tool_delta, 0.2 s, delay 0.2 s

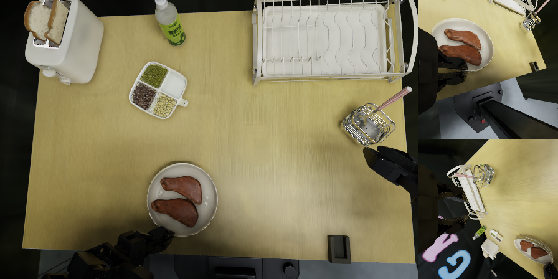R 290 585 44, -44 64 63, -86 -49 -9, 40. L -187 798 -183, 54 83 11, -17 24 -96, 3. Camera 854, -9 99 12, 100 9 0

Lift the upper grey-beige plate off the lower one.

R500500500500500500501 L514493476500500500497
